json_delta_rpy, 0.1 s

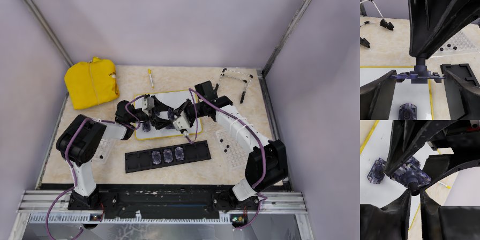R 337 -46 191, 5 80 -59, 54 48 69, 13. L 342 -24 164, 10 -99 9, -99 -10 4, 64. Camera -82 -48 931, 46 -2 -89, 0 -100 2

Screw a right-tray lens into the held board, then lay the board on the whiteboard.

{"right": {"position": {"x": 0.3, "y": -0.4, "z": 0.2}, "grip": 0.00}, "left": {"position": {"x": 0.5, "y": 0.6, "z": -0.5}, "grip": 0.27}}
